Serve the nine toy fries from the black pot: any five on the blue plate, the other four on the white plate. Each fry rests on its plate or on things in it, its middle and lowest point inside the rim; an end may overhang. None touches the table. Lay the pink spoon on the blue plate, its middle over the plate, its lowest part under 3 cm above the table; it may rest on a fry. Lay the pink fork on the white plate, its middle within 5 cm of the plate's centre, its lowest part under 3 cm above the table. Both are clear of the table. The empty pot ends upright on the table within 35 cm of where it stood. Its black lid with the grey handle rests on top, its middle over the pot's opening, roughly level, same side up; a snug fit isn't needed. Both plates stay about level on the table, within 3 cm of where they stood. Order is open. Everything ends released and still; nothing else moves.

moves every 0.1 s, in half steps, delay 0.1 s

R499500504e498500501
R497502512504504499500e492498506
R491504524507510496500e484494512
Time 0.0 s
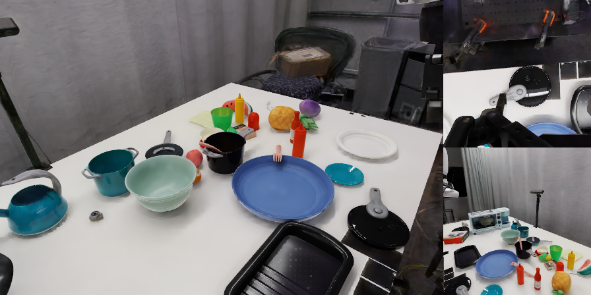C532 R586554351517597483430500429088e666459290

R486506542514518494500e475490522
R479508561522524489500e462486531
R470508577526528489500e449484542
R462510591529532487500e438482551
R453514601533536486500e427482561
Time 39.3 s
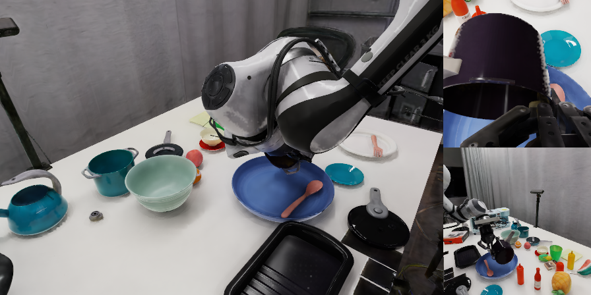C532 R542595388553569549568500427007e600476333

R487560488533496464494
R490556499531498465494
R491554504527498470494
R491550504522498475494
R488544497513498485494
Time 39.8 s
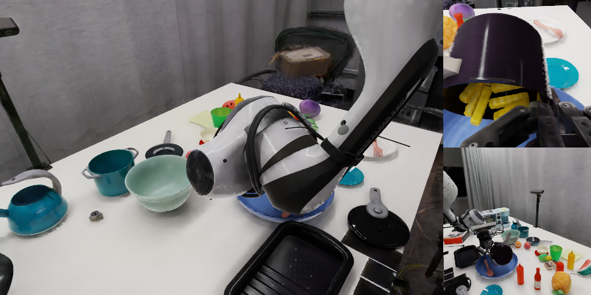C532 R545598388565541564570501429007e586488330

R489540495510498486494
R493538494513498485494
R495538495516498482494
R496544493514498481494
R493548490508498488494
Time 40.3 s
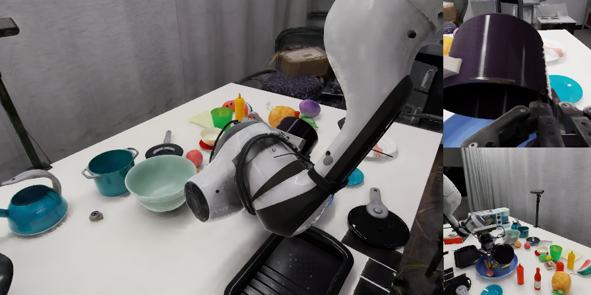C532 R547598391569525568570501428007e581496329

R489550487502496494494
R488546484
R488540484
R488538482
R490540483
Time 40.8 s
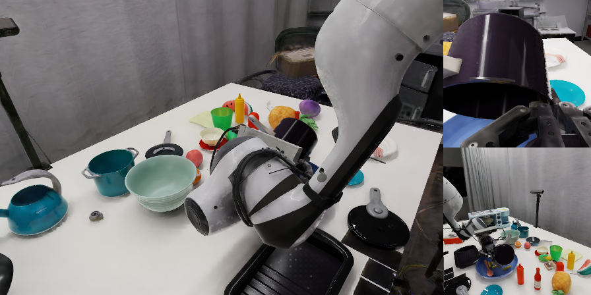C532 R547599391570518569570502429007e578501328

R492538483
R493532488
R496522493
R497512497
R498504499
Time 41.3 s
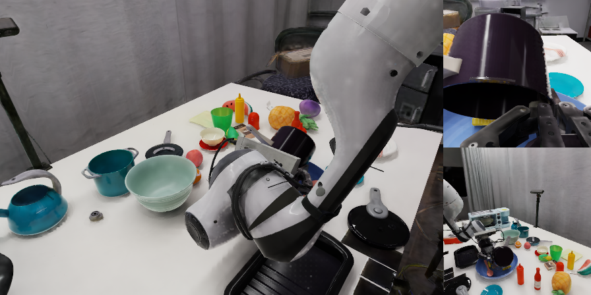C532 R546603389569517570571500430007e576503327

hold
hold
R504500499
R504500499
R504498499
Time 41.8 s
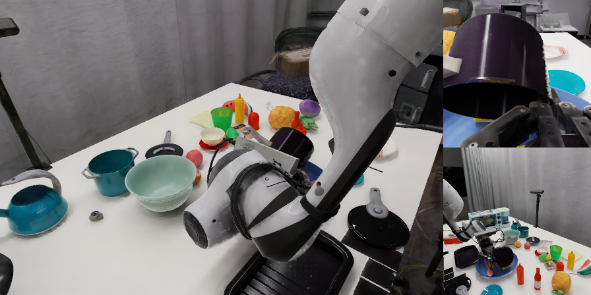C532 R545604389569519570571500430007e576504328

R504498499
R504496499
R502496499
R503496497
R503498497
R505500497
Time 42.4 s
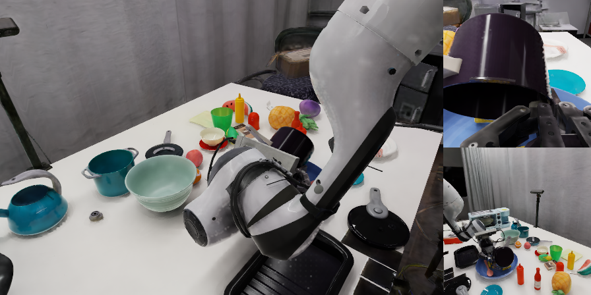C532 R545604389569519570571500430007e576503328

R504500499
hold
hold
hold
hold
hold
